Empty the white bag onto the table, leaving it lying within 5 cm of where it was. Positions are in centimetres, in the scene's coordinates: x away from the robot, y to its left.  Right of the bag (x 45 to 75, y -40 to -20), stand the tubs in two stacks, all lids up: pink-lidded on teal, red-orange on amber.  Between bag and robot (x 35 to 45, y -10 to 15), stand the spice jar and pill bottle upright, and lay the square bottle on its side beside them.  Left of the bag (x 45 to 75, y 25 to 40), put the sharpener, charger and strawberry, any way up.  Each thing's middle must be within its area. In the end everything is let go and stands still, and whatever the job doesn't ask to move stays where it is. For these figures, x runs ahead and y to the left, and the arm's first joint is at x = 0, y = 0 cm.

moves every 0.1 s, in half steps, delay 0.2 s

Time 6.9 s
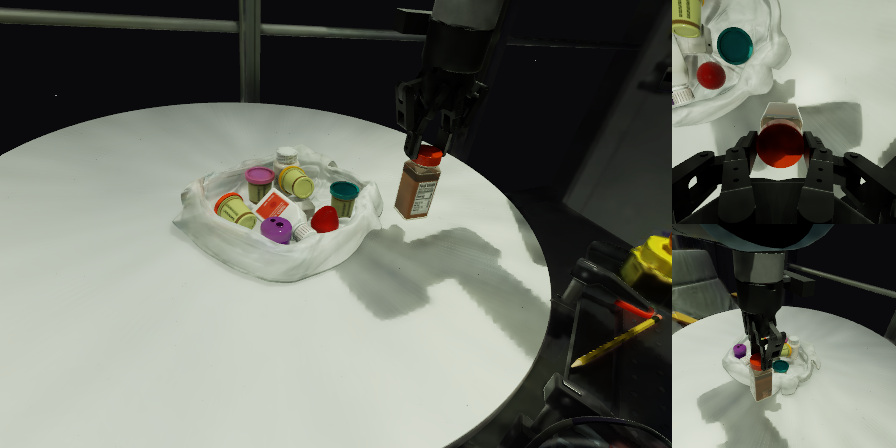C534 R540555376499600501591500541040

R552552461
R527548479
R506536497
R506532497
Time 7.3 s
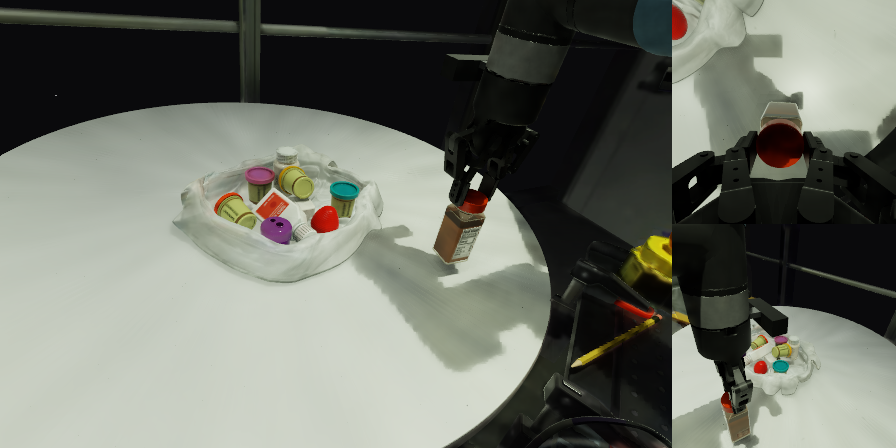C534 R553563366499600502591500541040

R504518499500500500522
R504512497500500500522
R504506497500500500522
R504506497498500498515
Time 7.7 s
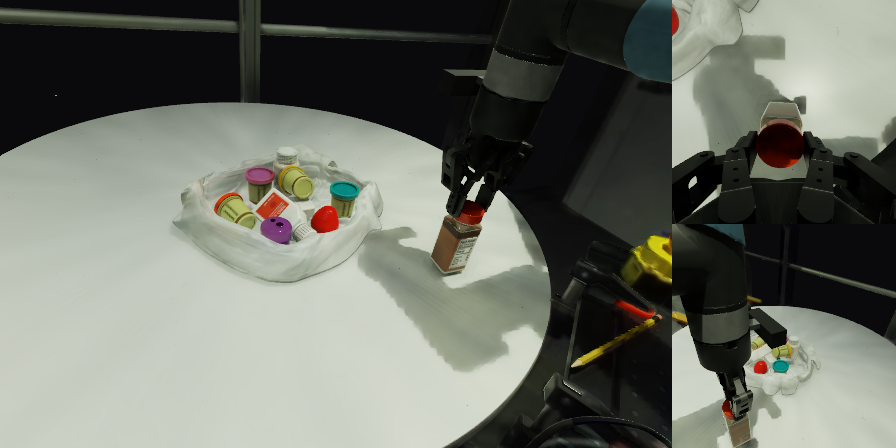C534 R554568366499600503591500541044

R504506497
R504506497
R502504498
hold
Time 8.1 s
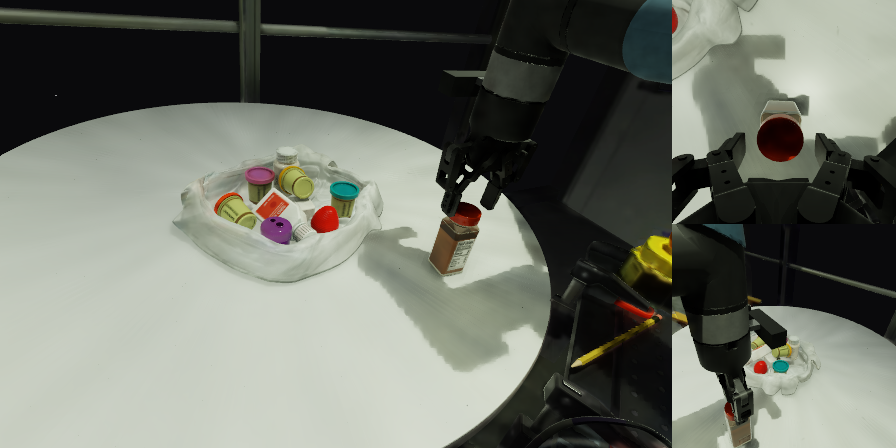C534 R554568366499600502591500541062

hold
R500480500
R500458500
R471442519496500501500
R441444538494498503500
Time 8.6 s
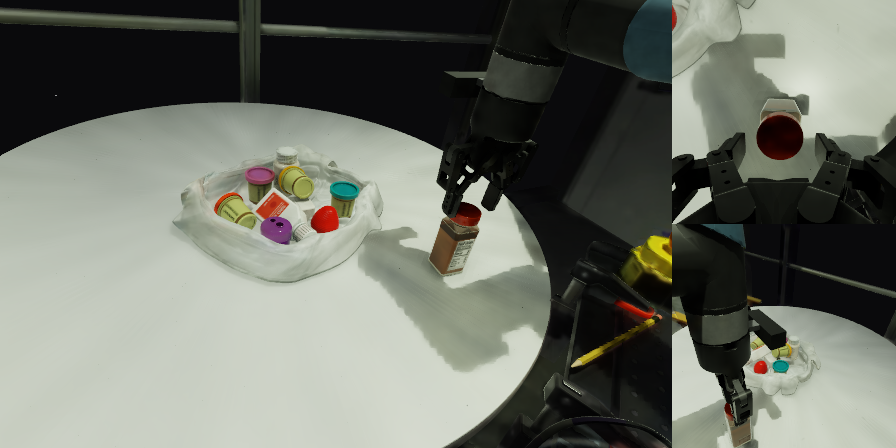C534 R554567365500600502591500541062

R397472565479496505500
R376500575465494510500
R359522583453494510500
R359526581453494512500
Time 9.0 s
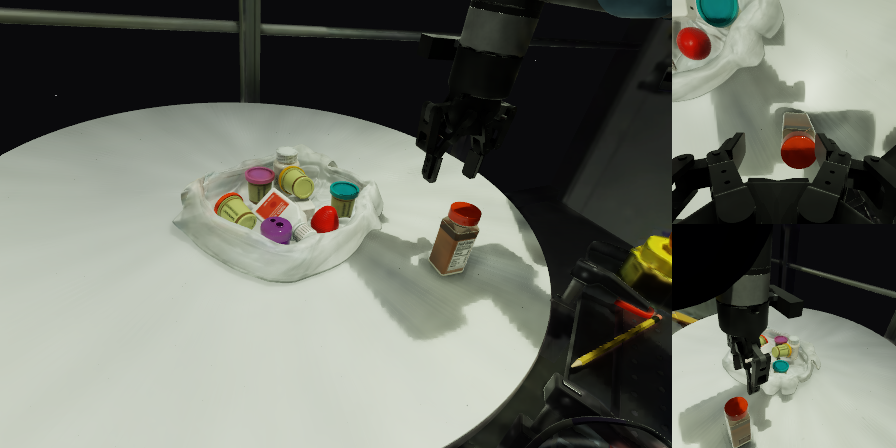C534 R543559373498600494591505542062

R359528583453496510500
R361530581453498510500
R371528578459500507500
R378526570465500508500
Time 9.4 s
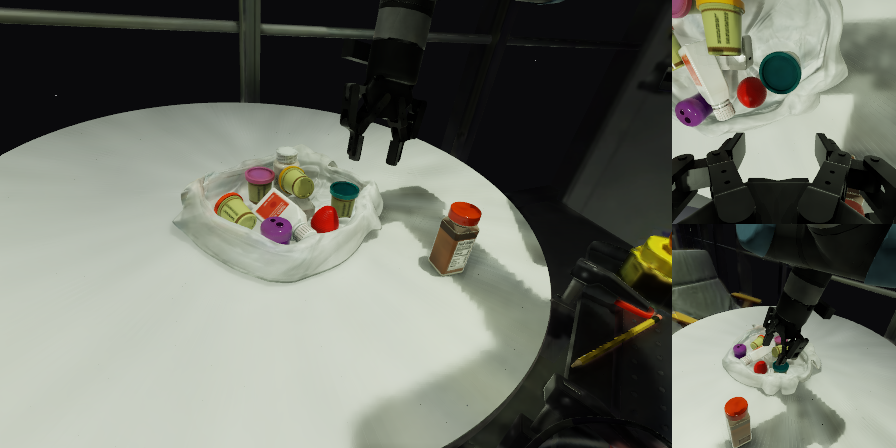C534 R518564388492593465589523540062

R407520553480500503500
R429516540490500502500
R466508516
R483504505
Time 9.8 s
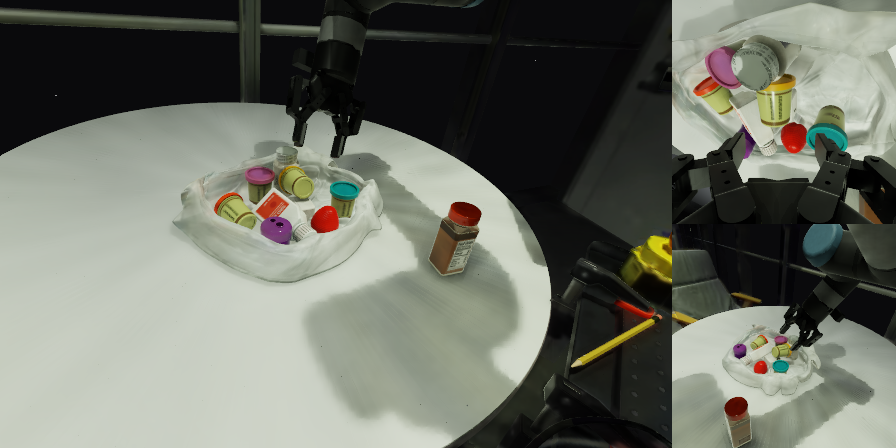C534 R498568400489585448588533534062

R497500496
R496498499
R496498499
R496500499
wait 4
R497516494505500503500
R494530491509498505500
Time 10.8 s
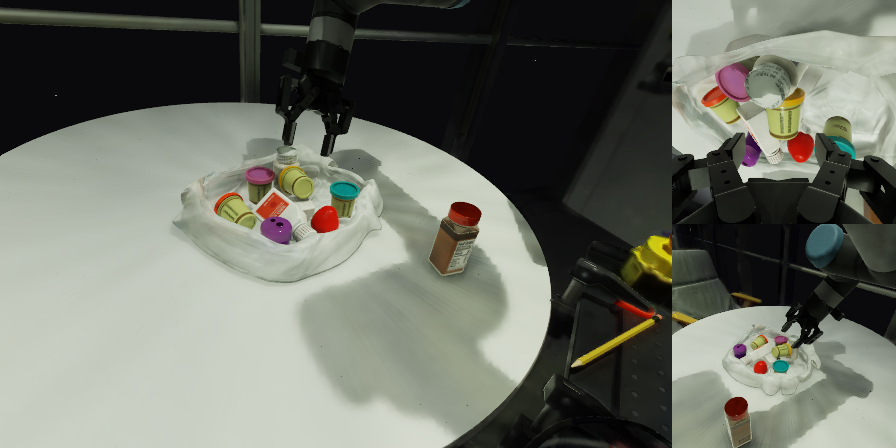C534 R495568402489584447588533534062

R489550484511498504500
R487556480509498503500
R489550482
R492538485
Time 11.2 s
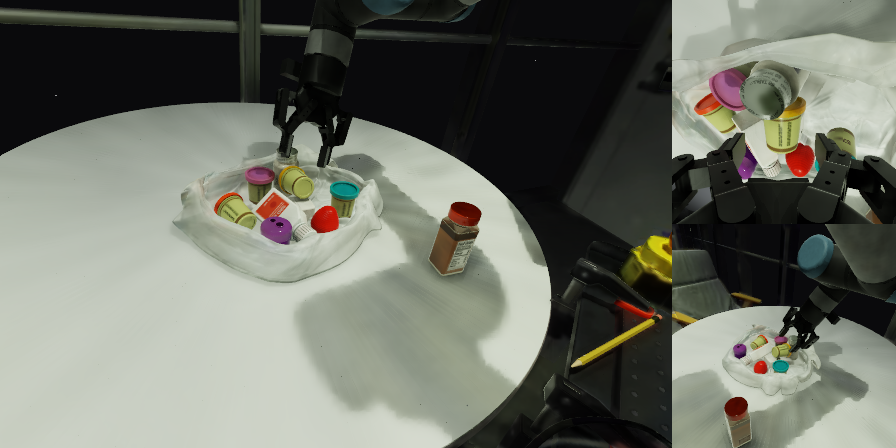C534 R494575400487586451587534537062

R494524491
R496522490
R499512494500500500486
R501506496500500500486
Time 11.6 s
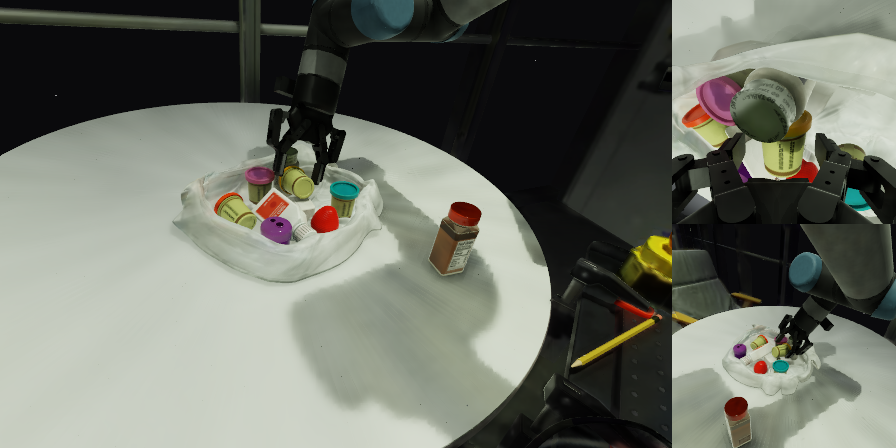C534 R492581398487587452587533537062

R502500498500500500460
R502500498500500500460
R502496498500500500460
R502492498500500500460
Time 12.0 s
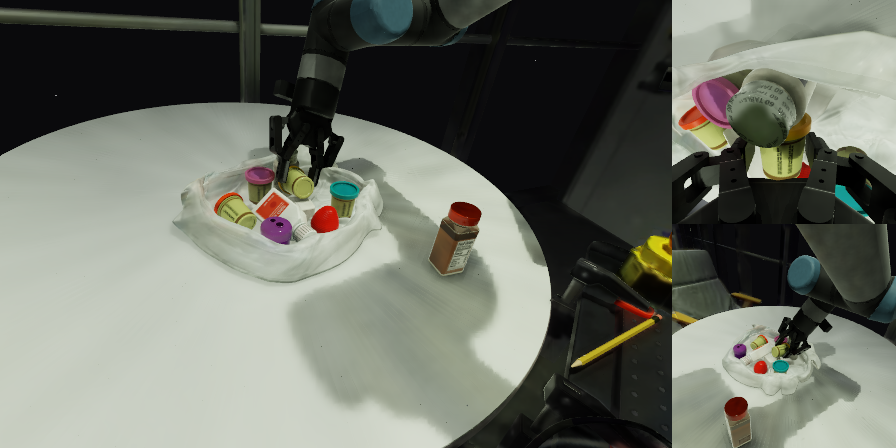C534 R492582397487587452587533537044

R503484495500500500460
R505474493500500500460
R506458487
R508446485
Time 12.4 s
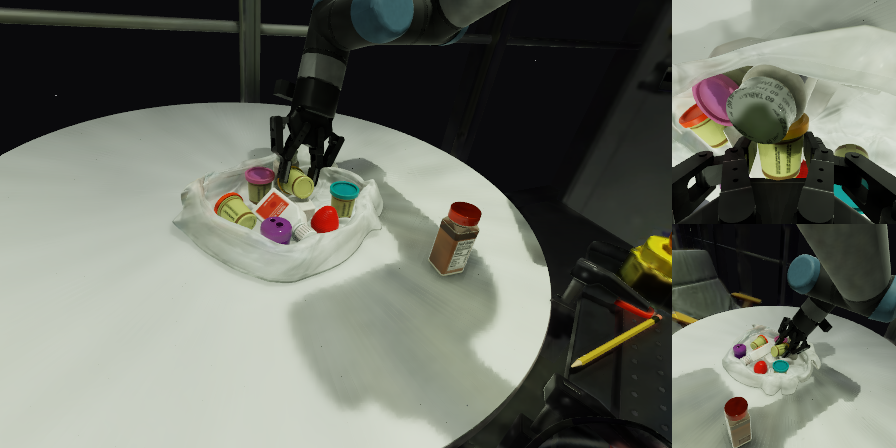C534 R492581397487587452587533537042

R504458489
R501476496
R500492500
R500494500
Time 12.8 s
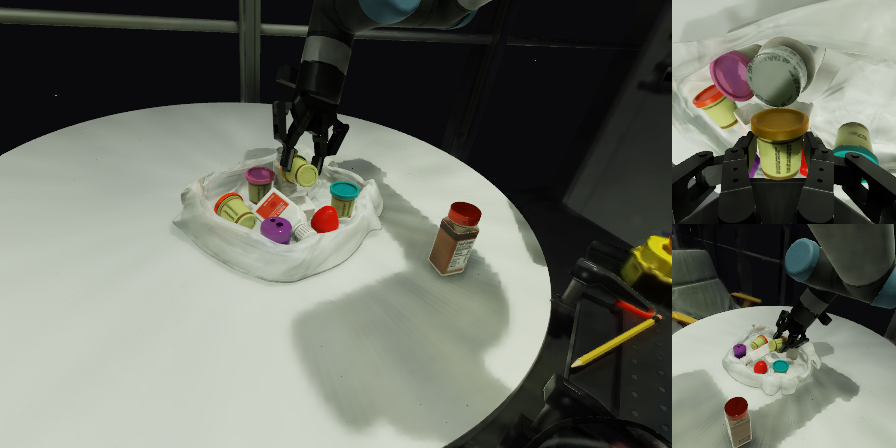C534 R493575395487587452587533537042

R500494500
R500494500
R500496500
hold
hold
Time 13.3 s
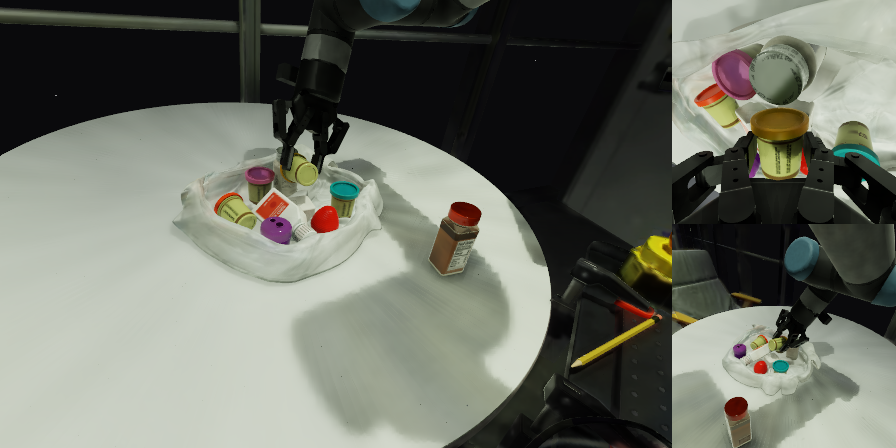C534 R493574395487587452587533537042

hold
R513486506499504496490
R526474512499508492490
R552470524495524470490
R568476534492538451490
R573484537493552430490
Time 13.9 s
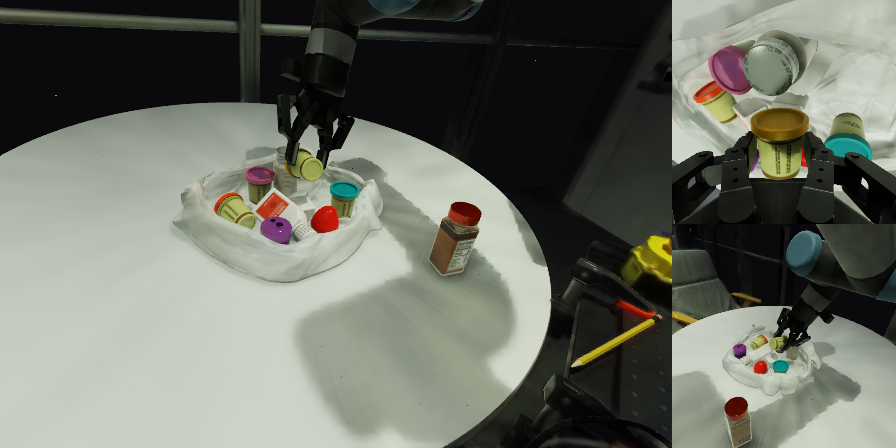C534 R496572395489587452589530534042

R566492534494556424490
R562498531499556421490
R562502531503556420490
R563504528509552418490
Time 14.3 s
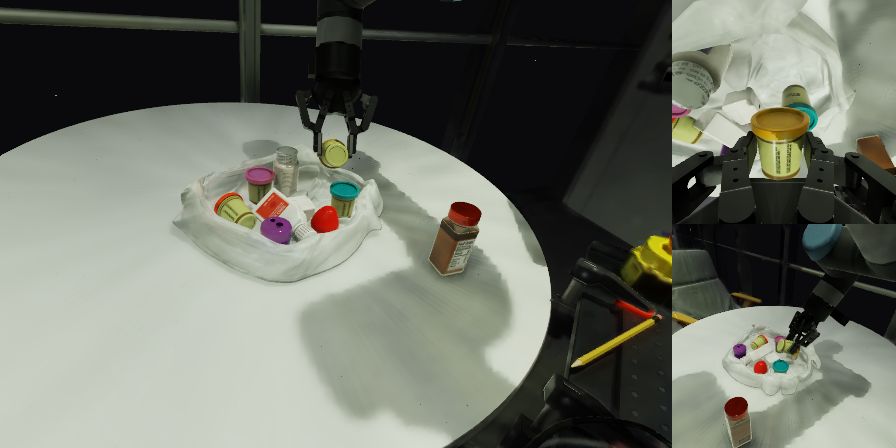C534 R508568401509585449600492504041

R561506529511552417490
R561506529517546416490
R561506529521544418490
R563508528527540417490
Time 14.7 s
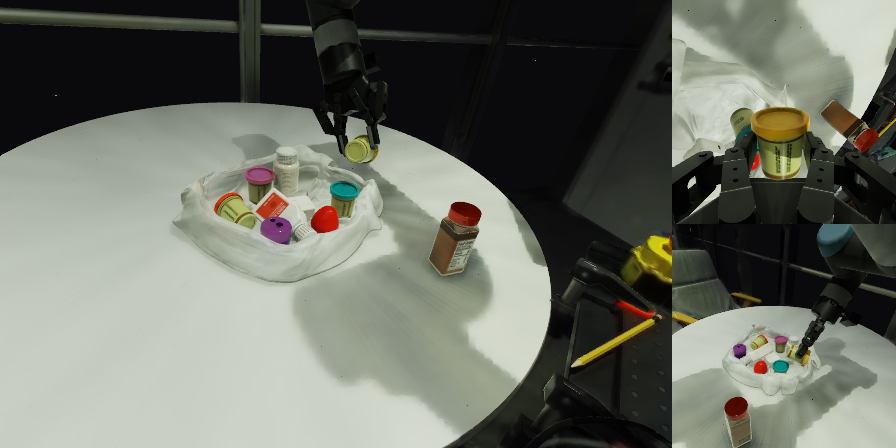C534 R519567406534577446579446471041

R563508528529538418490
R564510530536532419490
R564510530540528419490
R566512532546522420490
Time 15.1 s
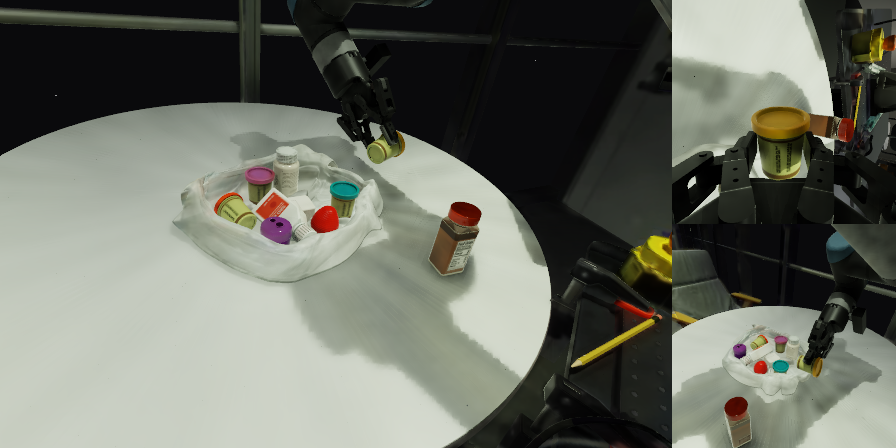C534 R530567411556563447533424445041

R566514532548518421490
R566518532553512425490
R564520530555508426490
R566528532560502430490
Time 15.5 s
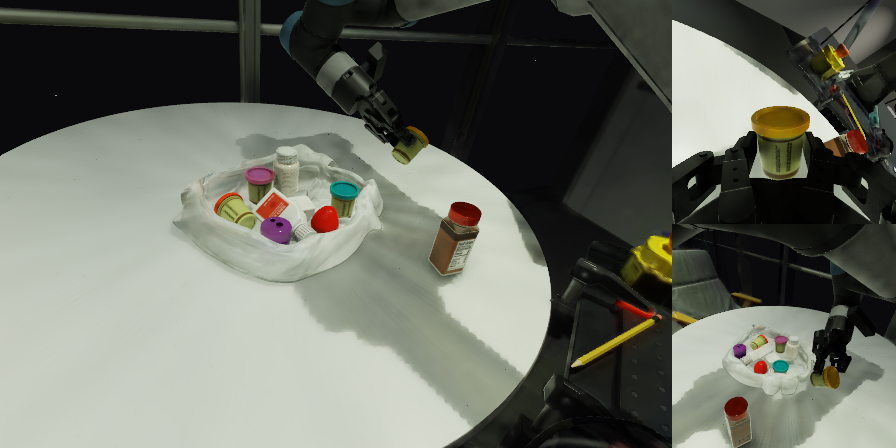C534 R542568416576544453488438422041

R566534534562496433490
R564556530554492447490
R559574527546492458490
R539576516524494476490
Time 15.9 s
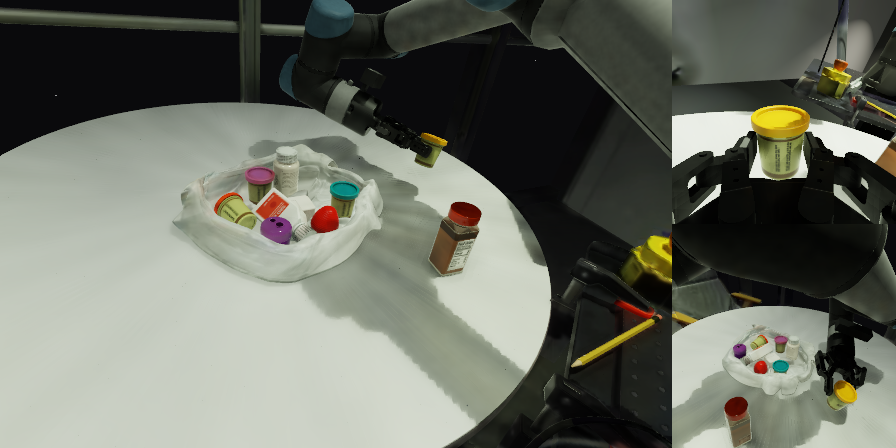C534 R553571422591524466470481407041

R520566509510498488490
R507548503
R504538501
R504522501
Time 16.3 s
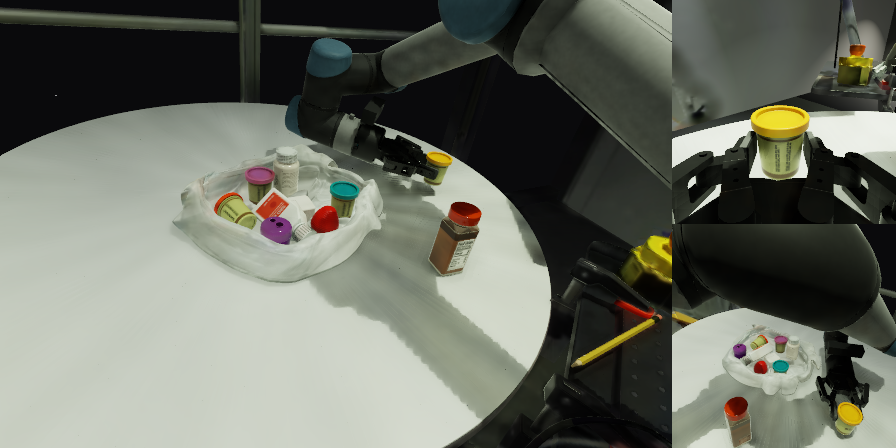C534 R559582425595515472471500404041

R504514501
R504510501
R504510501
R504510501500500500527
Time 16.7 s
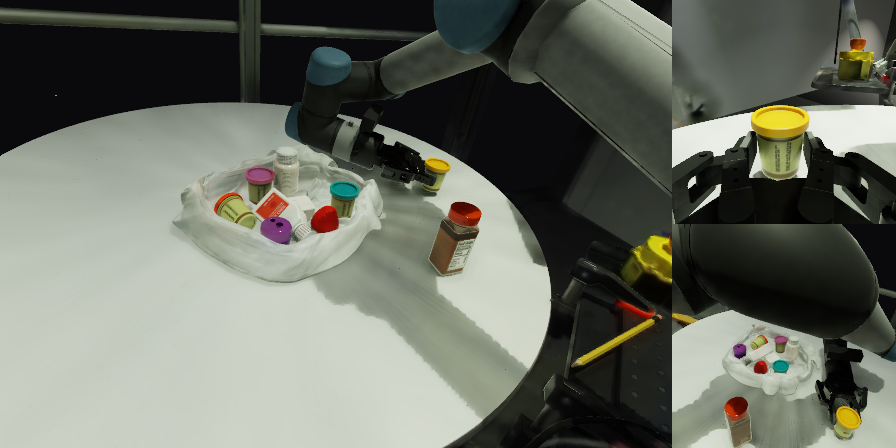C534 R559585425595515471471500404041

R504508501500500500527
R502506500500500500527
R502502500500500500520
R500502500500500500507
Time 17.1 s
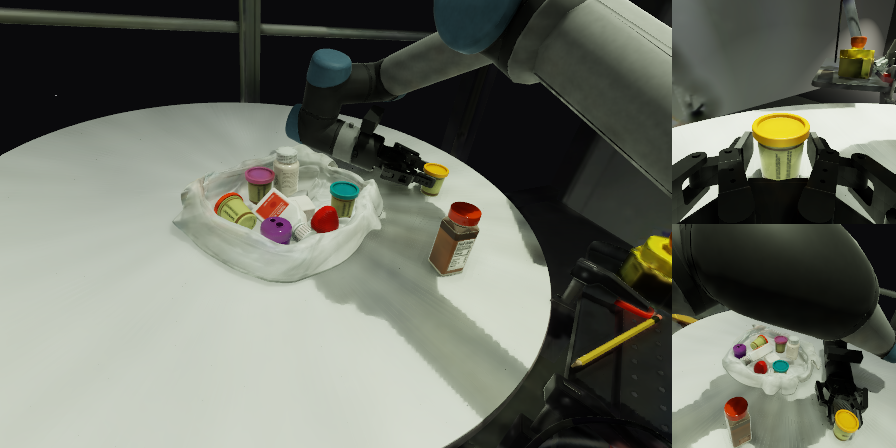C534 R559586425595516471471500404055

hold
hold
hold
hold
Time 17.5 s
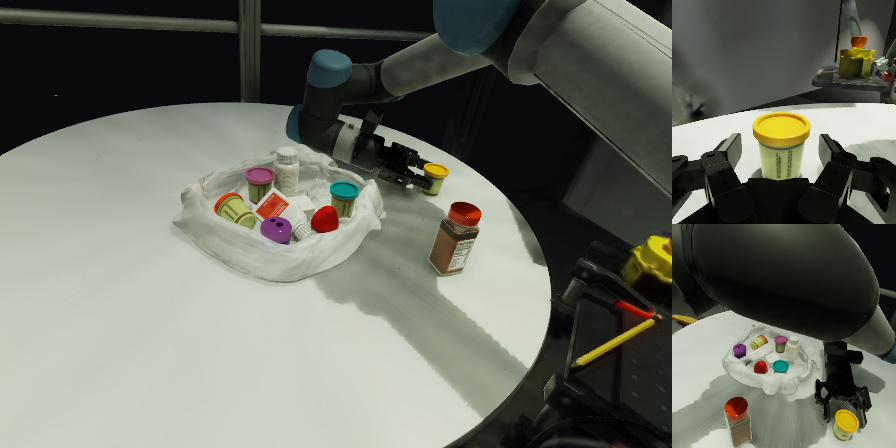C534 R559586425595515471471500404068

R500480500
R500460500
R494416499490500512500
R489388498481500523500
R475376494467496544491
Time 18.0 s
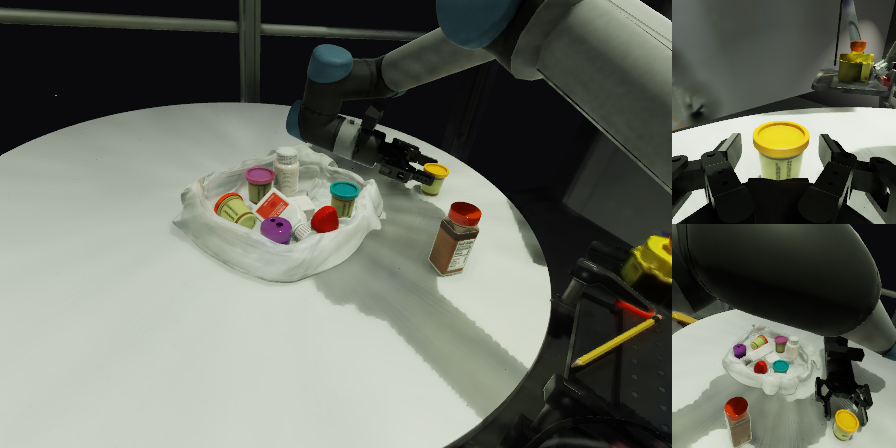C534 R559582425595516471471500404068

R466386493459494557491
R450400490452486568492
R441410487453480570500
R426432483457470570500
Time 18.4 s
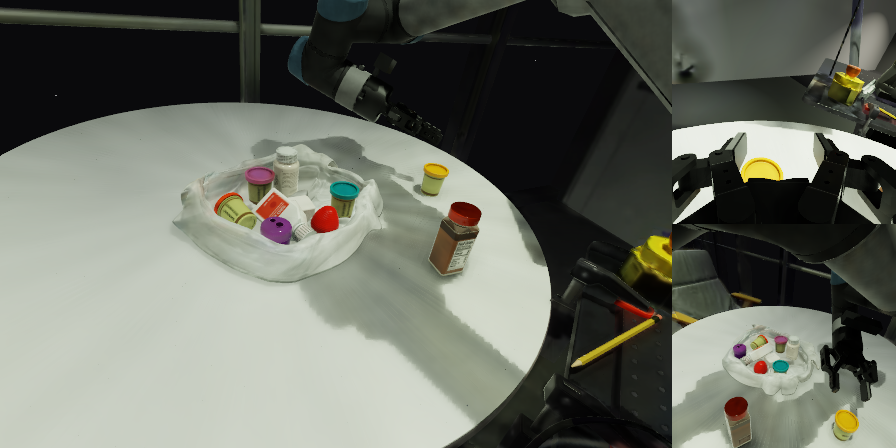C534 R555563424588534468477472407059

R416442483459464571500
R406462481465456571500
R403472479467450570500
R401486477473444569500
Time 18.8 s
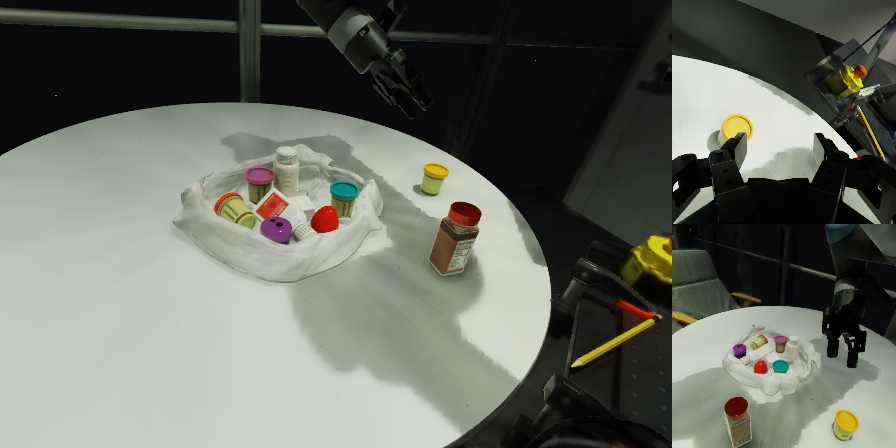C534 R542552421573561470512445418059

R401492479474440567500
R403500479480434564500
R404504481486430561500
R405506479491424560500
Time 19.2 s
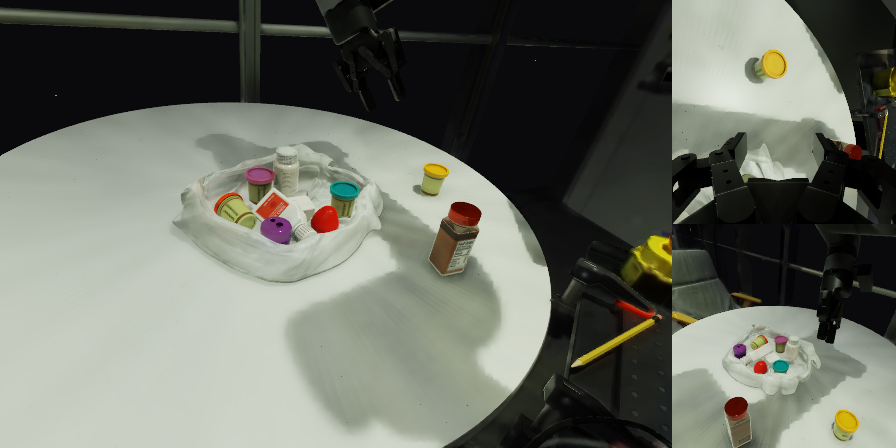C534 R525550418551583478561447441059

R408504480495422558500
R405506479501420555500
R401508477504420552500
R391514475507430541500
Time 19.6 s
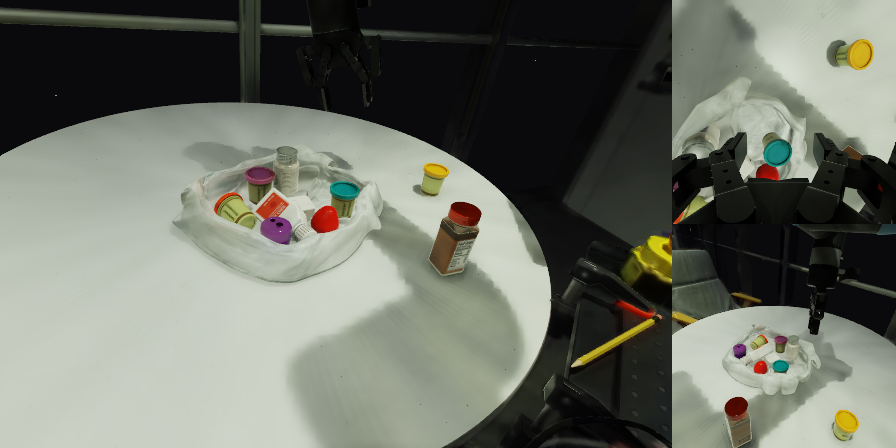C534 R508553415524596490595474481059

R384518474507442533500
R416530479505468517500
R453540487503486508500
R487530494
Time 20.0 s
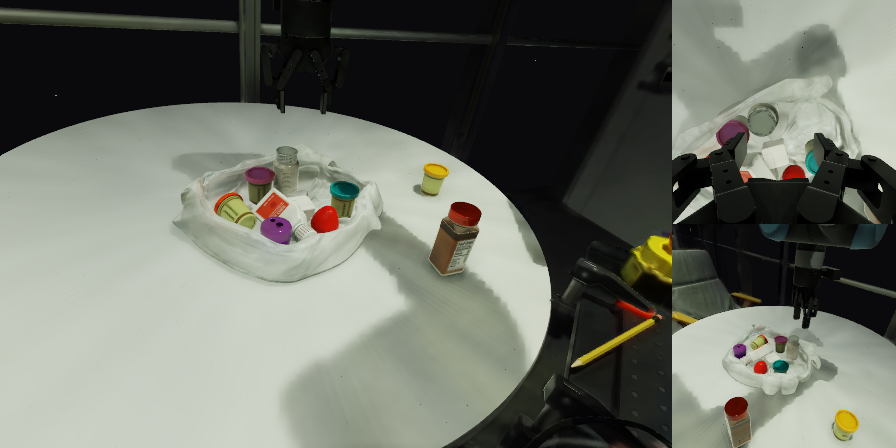C534 R490556411502600499598498521059

R493514495
R497502496
R497502496
hold
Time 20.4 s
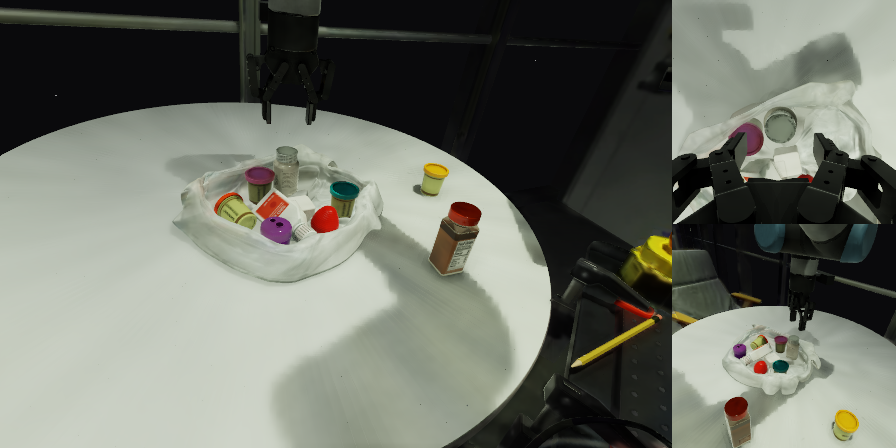C534 R486560410500600500597500524059

hold
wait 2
R500516498
R500530498
R500552498
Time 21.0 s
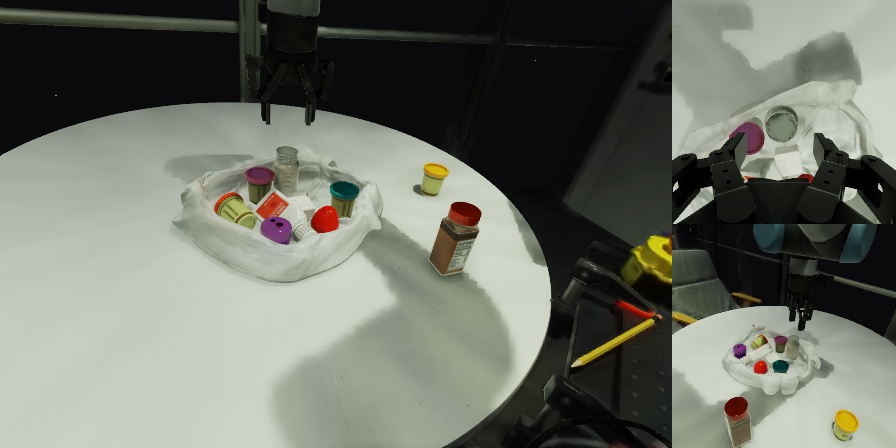C534 R486561410500600500597500524059

R500560500
R500554500
R500540500
R502526498
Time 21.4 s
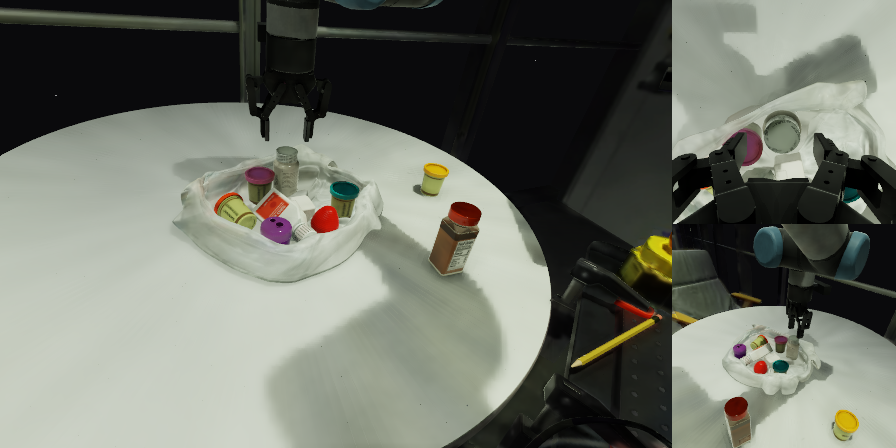C534 R486569410500600500597500524059

R502522498
R502512498500500500486
R500506500500500500486
R502500498500500500460
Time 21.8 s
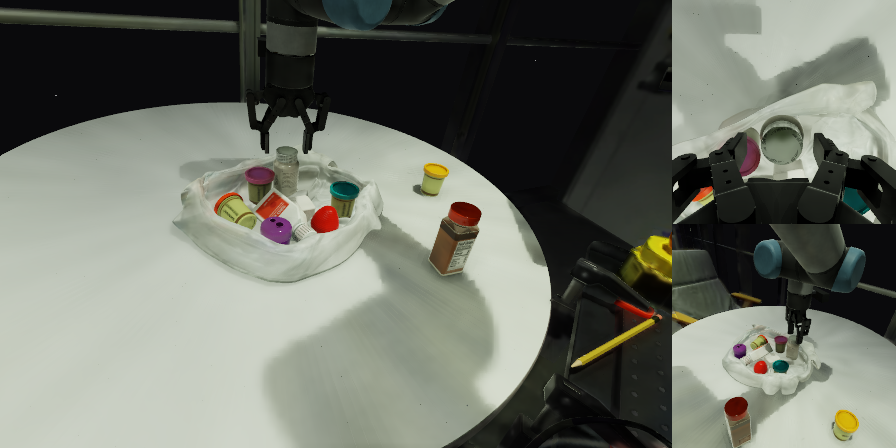C534 R486574410500600500597500524059

R502498498500500500460
R502494498500500500460
R502492498500500500464
R503484493500500500464
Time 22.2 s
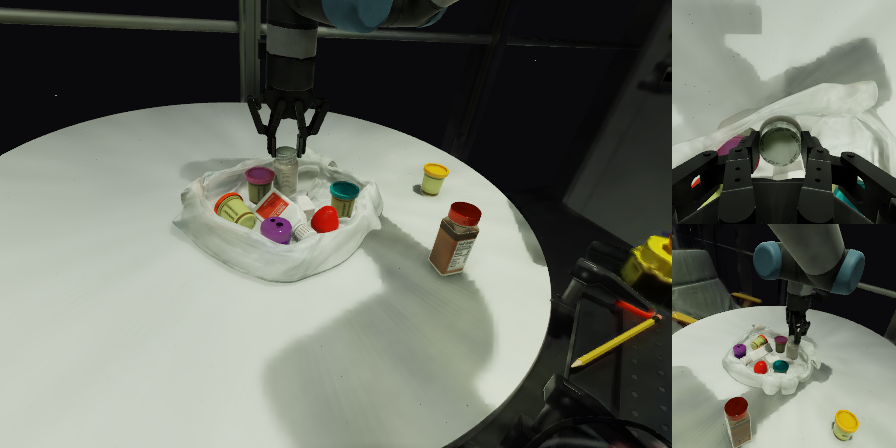C534 R486574410500600500597500524037

R504478489500500500464
R510452476
R515432467
R515424465
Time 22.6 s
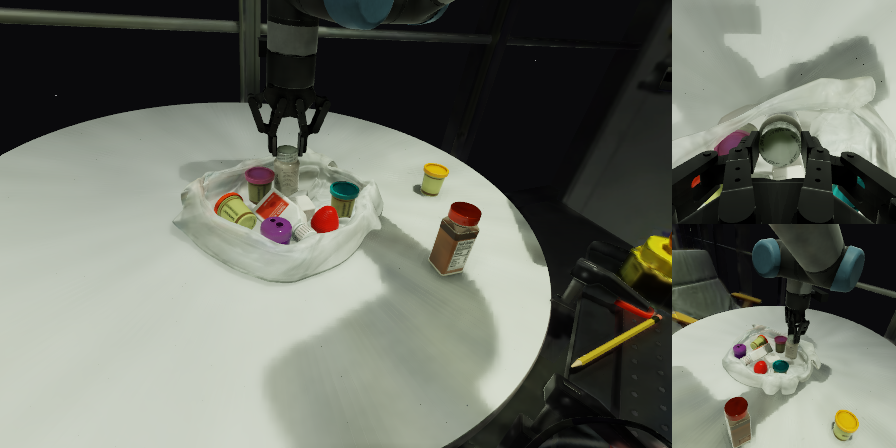C534 R486573408501600500597500524037

R513434469
R507458483
R505478491
R500492500
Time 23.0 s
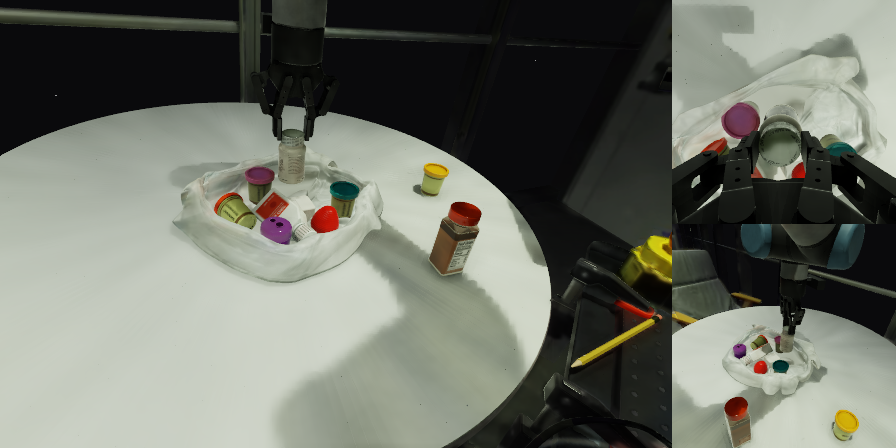C534 R489562403501600500597499524037

R500492500
R500490500
R500490500
R500494500
hold
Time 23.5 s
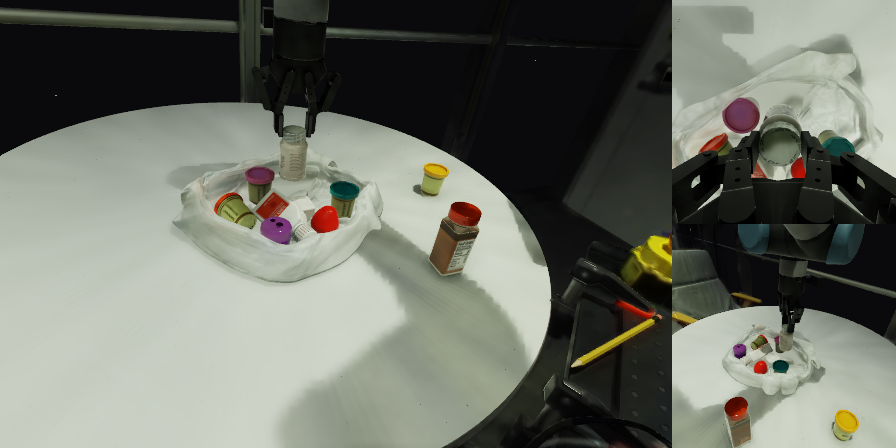C534 R489561402501600500597500524037

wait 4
R503482495
R507466493
R535456466500510500490
R560462444500518500490
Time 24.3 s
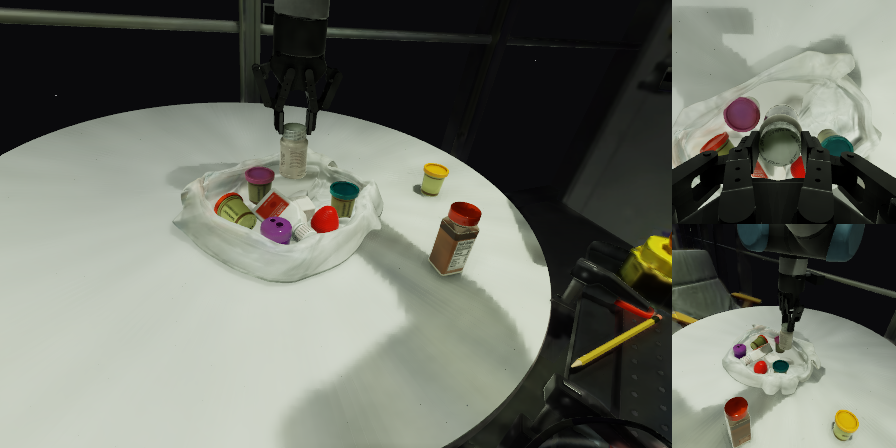C534 R489559402500600500597500524037

R592480416500532500490
R601498411500540500490
R608518404500548500490
R606524404500550500490
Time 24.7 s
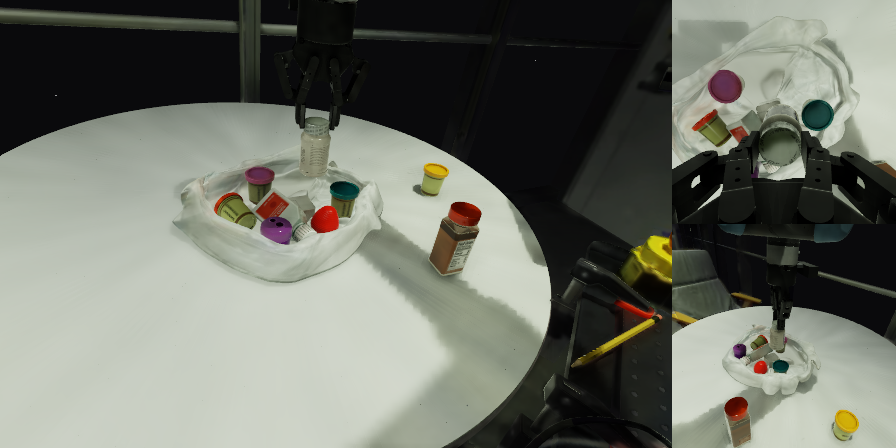C534 R501553391500600500599500511037

R604532404500548502490
R604534406500548500490
R603540408500546500490
R603544408500546500490
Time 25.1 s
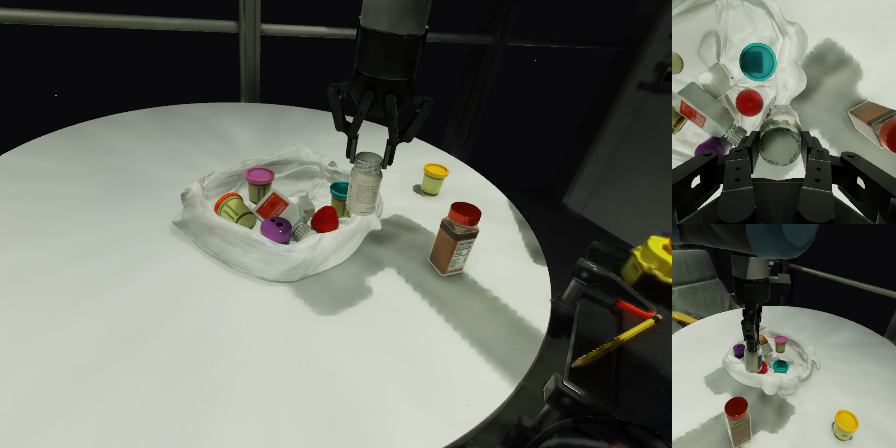C534 R520558373500600500598500482037

R585550424502532500490
R569552440502520500490
R538546470500508500490
R520540487
